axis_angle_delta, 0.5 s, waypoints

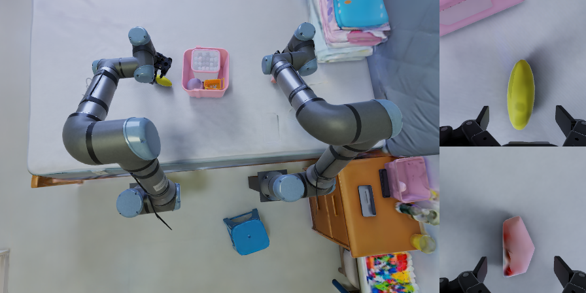R 624 -432 62, 0 0 -100, 72 69 0, 87. L 632 226 72, 0 0 -100, -89 46 0, 88. Camera 90 -6 1091, 13 -5 -99, -9 -100 4

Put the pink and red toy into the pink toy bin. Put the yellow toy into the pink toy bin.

right position: -0.2 0.1 -3.8; rotation: -0.01 0.21 -0.98 0.3; gripper: 8.7
left position: -0.1 -0.1 -4.1; rotation: -0.32 0.72 0.61 0.6
